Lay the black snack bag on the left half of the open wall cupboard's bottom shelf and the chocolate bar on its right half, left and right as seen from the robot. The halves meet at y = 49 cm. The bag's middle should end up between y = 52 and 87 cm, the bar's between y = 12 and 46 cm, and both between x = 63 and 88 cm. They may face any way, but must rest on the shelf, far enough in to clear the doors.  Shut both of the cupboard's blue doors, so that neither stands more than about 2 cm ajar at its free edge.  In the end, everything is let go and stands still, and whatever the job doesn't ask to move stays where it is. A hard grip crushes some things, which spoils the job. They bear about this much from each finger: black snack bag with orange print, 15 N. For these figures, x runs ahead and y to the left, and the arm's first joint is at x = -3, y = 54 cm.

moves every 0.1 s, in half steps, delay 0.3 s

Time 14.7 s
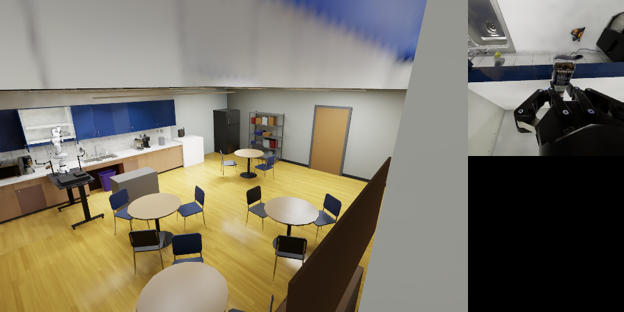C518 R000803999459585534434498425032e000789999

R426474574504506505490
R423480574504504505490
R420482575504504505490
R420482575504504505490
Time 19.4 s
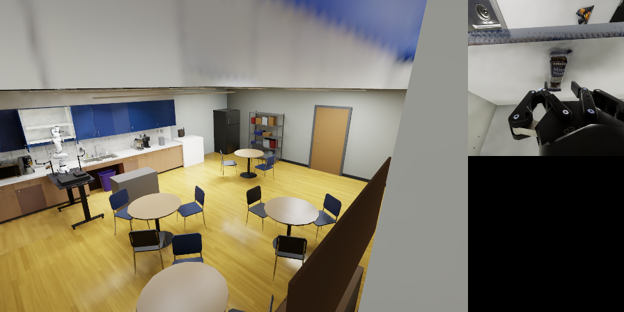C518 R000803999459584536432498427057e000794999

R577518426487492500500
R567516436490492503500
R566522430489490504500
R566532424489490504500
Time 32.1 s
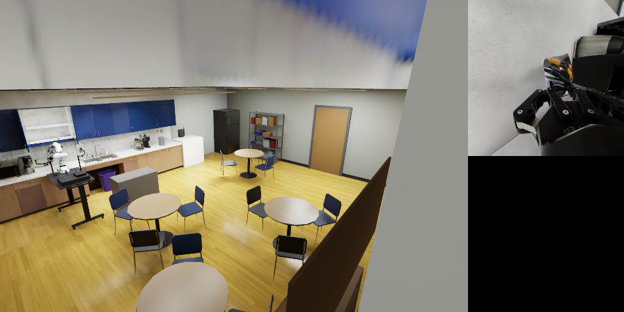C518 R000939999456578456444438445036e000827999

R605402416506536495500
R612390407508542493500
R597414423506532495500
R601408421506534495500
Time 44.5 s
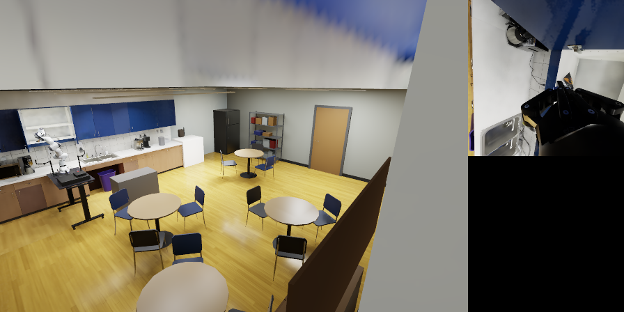C518 R000782999435567537440426529000e000806999

R527506412
R528506411
R529508406494498501500
R532508399494498501500
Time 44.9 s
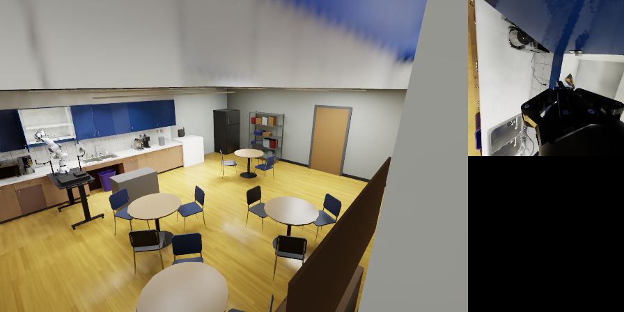C518 R000782999435565539442424530000e000812999

R525506411
R527506409497498500500
R529506406497498500500
R532506399497498500500
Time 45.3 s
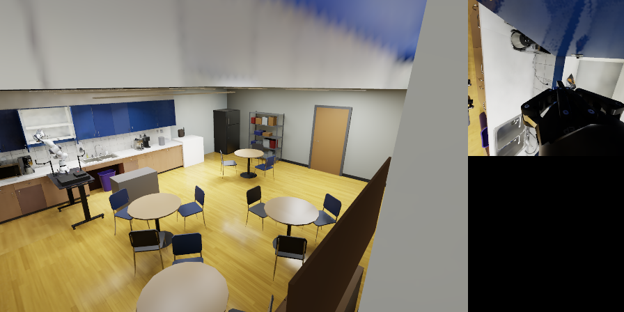C518 R000782999435564541444423532000e000818999

R525506411
R528504408496498499500
R530502405494498501500
R531500398
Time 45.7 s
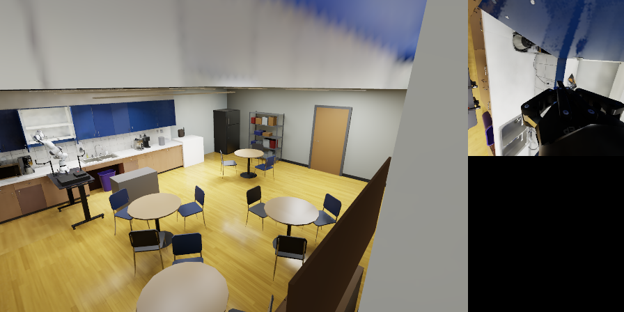C518 R000782999435562544447422532000e000824999

R526498407496496499500
R523498411496496499500
R518500421495496496500
R513500427495496496500
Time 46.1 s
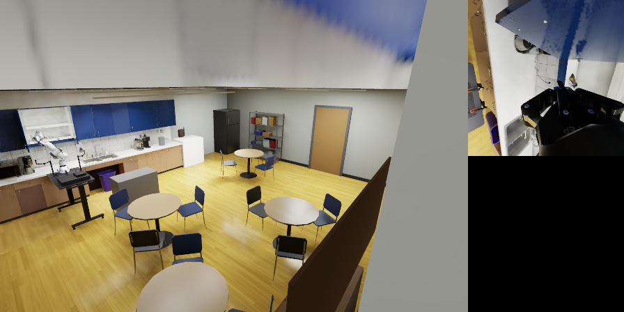C518 R000783999435560546450420533000e000830999

R511498433495494496500
R506498439495494496500
R504498445494494495500
R503500450494492495500
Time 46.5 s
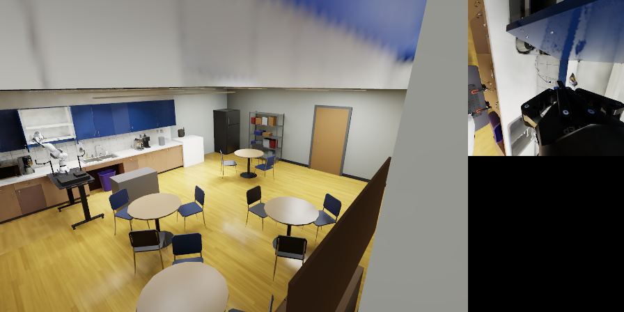C518 R000783999435559548452419534000e000833999

R502500451495492494500
R502500451495492494500
R502500448495492494500
R501500453495492496500
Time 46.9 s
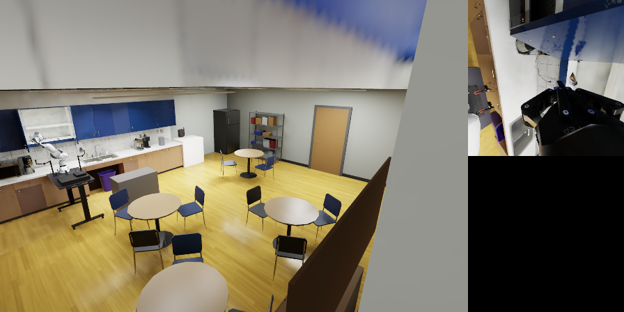C518 R000782999435559548452419534000e000835999

R499500459495492496500
R497500465495492494500
R494502468495492494500
R492502468495490494500
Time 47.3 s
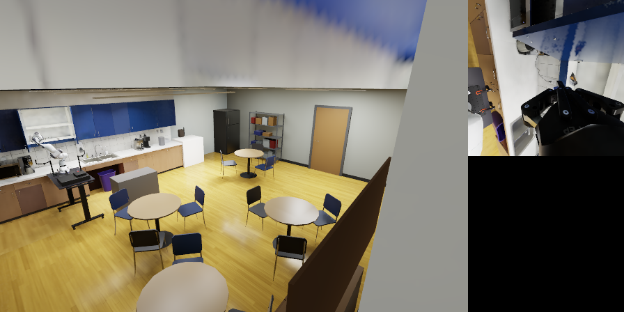C518 R000782999435558549453419535000e000835999

R491498473495492494500
R492496481496494495500
R493496490496494495500
R494496498
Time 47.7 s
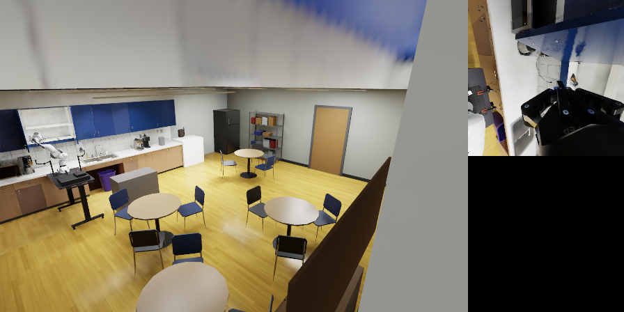C518 R000783999435559547452420534000e000835999

hold
hold
hold
R503502500
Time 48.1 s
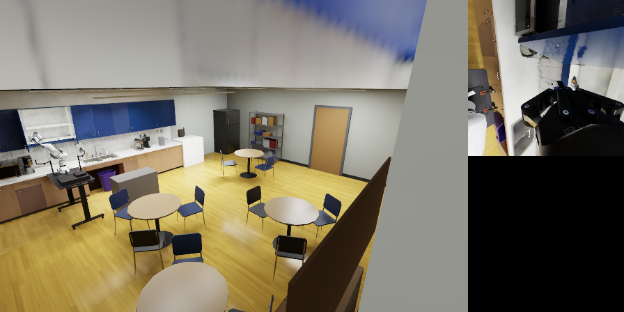C518 R000782999435561545449421535000e000833999

R504502501
R503502502
R503502502
R503502502
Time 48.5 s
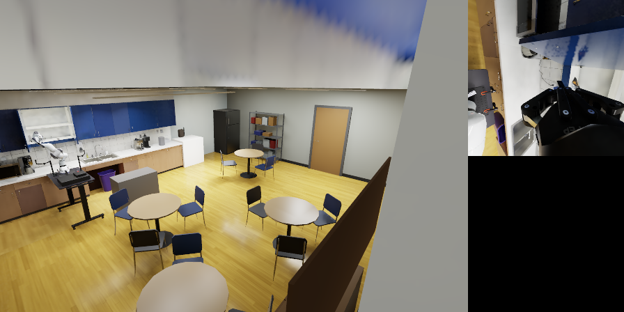C518 R000782999435562544448422535000e000832999

R503502502
R505500504
R504500505
R504502505
R502502507
R502502507
R500500507
R500500507
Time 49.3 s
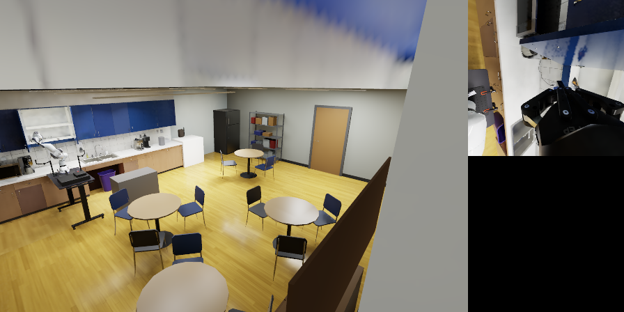C518 R000782999435562544449421534000e000833999

R501498506
R499498504
R500496503
R500496503
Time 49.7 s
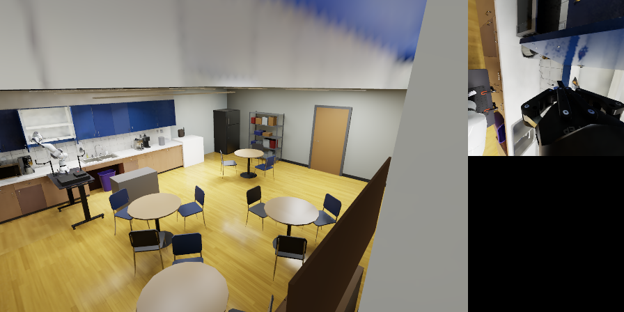C518 R000783999435562544449421535000e000833999

R500496503
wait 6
R486500472502500504500
R475500448502498507500
R458500423505498509500
R446500406504498511500
R438500400503500512500
R450498424500500510500
R442498431498500509500
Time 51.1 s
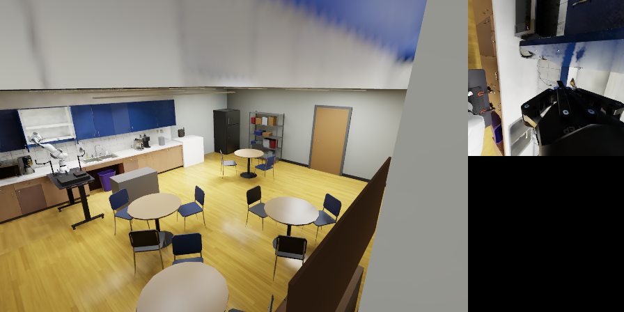C518 R000783999433558546450419530000e000834999

R433496433497500510500
R422496428497498510500
R413496426497498510500
R409496425495498509500
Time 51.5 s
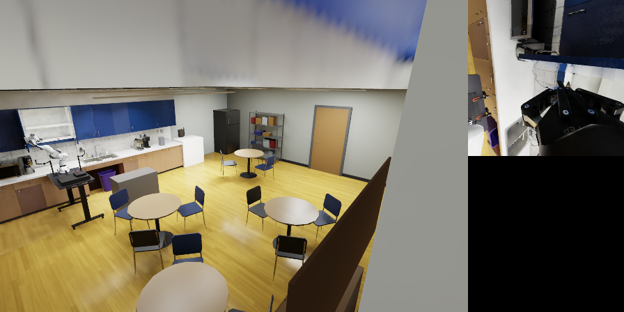C518 R000783999431554549454416527000e000836999

R408496427495498509500
R403494436495496509500
R398494442495496509500
R413494453492494507500
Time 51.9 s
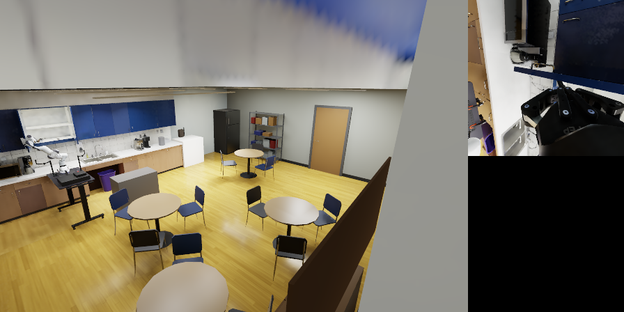C518 R000783999429548552458413524000e000837999

R423494486492494507500
R433494514491492508500
R453496535491494508500
R471504548491494505500
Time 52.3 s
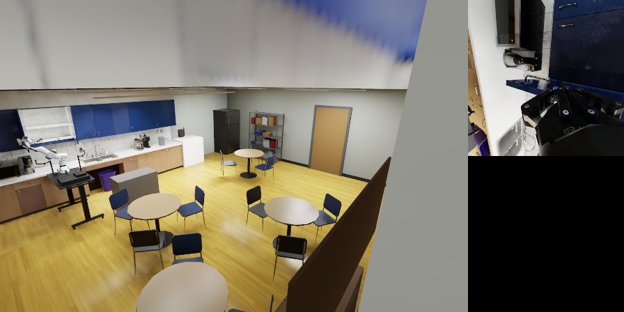C518 R000783999428544554462410521000e000837999

R500508546492496501500
R526510538493496500500
R553508533493498500500
R572508535494500501500
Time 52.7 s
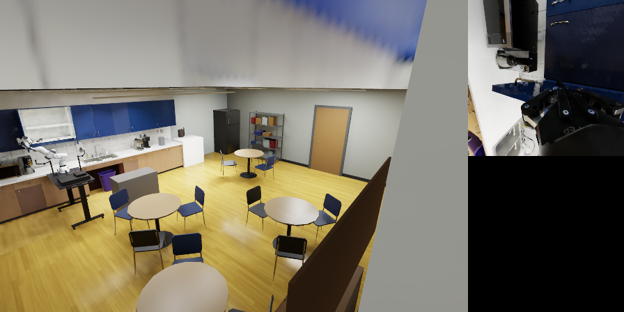C518 R000782999427540555466409522000e000837999

R581510545494504501500
R586512556496508499500
R583516556495510496500
R581516562495510496500
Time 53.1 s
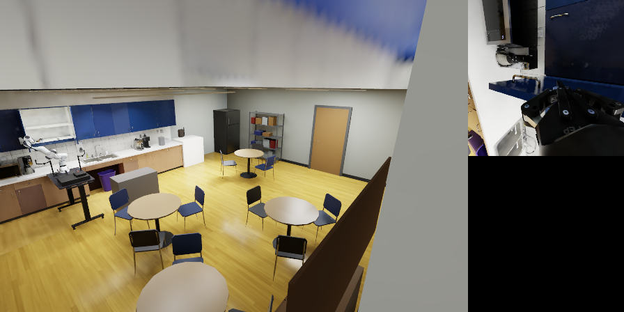C518 R000781999427541555467409524000e000838999

R578516562495510496500
R577516567495512496500
R562518550495508496500
R558518552495508496500e542502514
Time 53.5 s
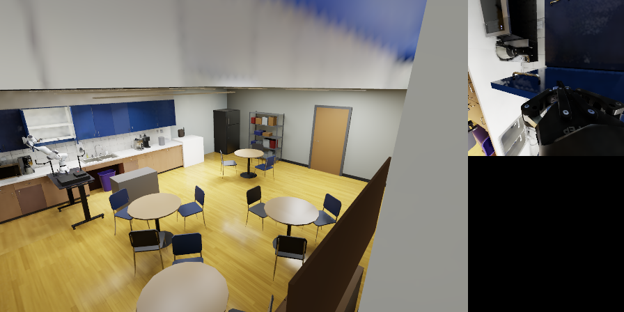C518 R000780999430542558468409526000e000840999

R556516558494510495500e542498517
R562516568494510495500
R550516553494508495500
R549516558494508495500
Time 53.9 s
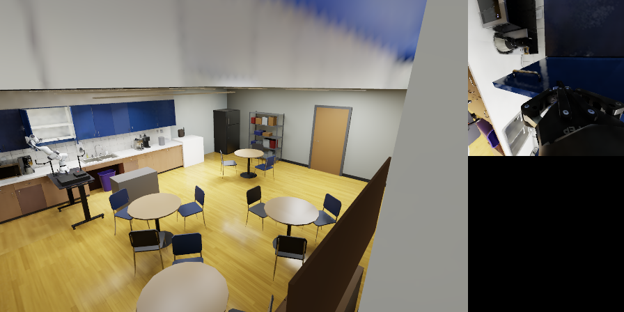C518 R000781999435543563469410529000e000842999

R548516562494508495500
R551516572495510496500
R543516558495508496500e532494517
R540516563495508496500e531490519
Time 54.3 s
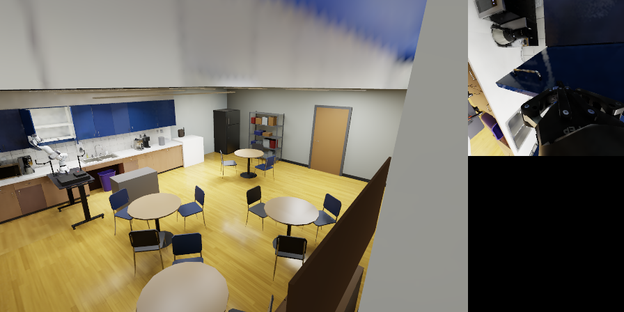C518 R000781999439545565469411532000e000842999

R536514568495508496500
R534512577494508498500
R525510562494506498500
R519508567494506498500
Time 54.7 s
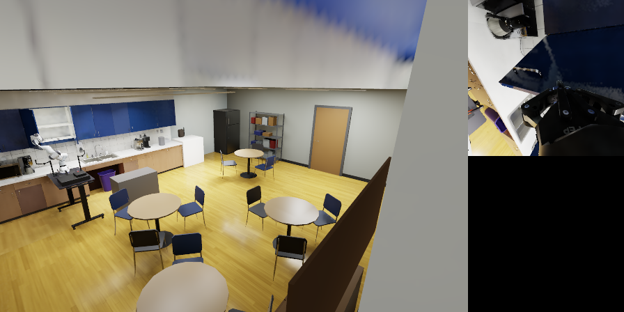C518 R000781999444546569470411535000e000842999

R514506574496506499500
R511502587497506498500e509470517
R507502573e508468519
R502502580497504498500
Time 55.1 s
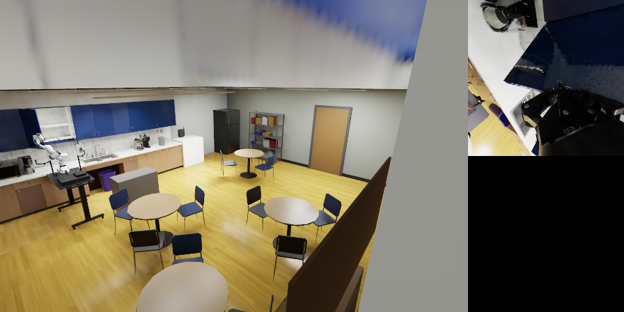C518 R000782999448548570471412538000e000841999

R498502584494502498500
R498500592494502498500
R494500576
R491500581
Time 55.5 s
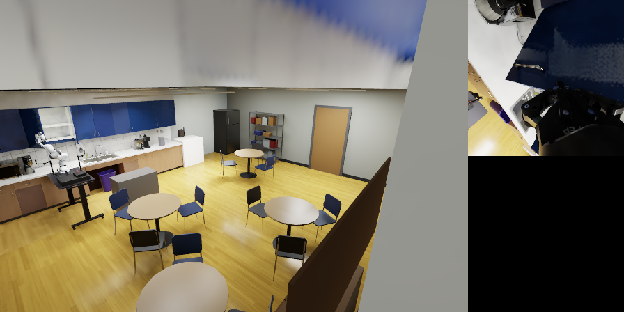C518 R000782999451549572472413540000e000838999

R487500586497502498500
R485500595
R485500579
R482500582
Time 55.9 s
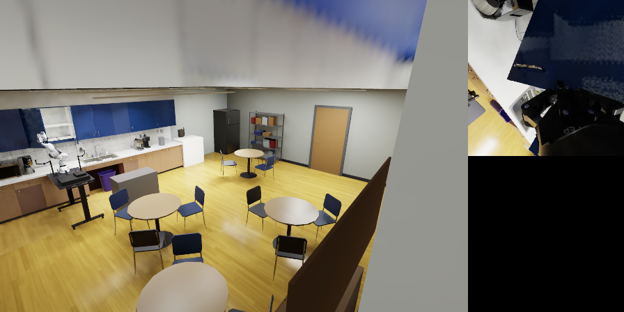C518 R000783999452550572472414542000e000834999

R479498587496498499500
R475498595
R478498579
R472500582
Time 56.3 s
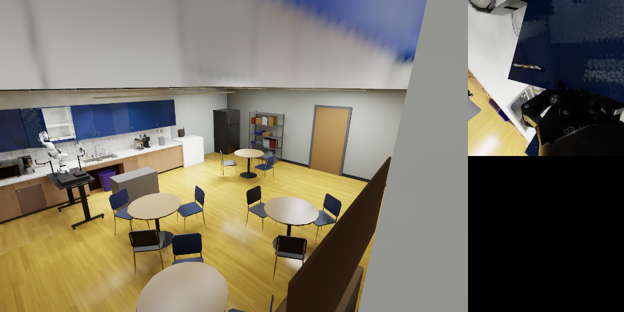C518 R000783999453551572472414542000e000829999

R467500586498496499500
R461500594
R464500576
R461500581497494500500
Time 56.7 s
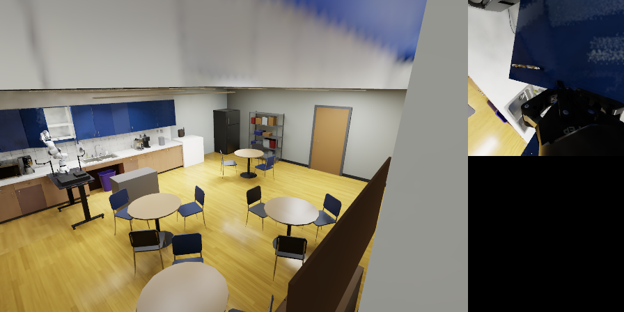C518 R000783999453552572471414543000e000823999

R457498583497494500500
R452496589497492500500
R456496574497494500500
R447494575498492499500
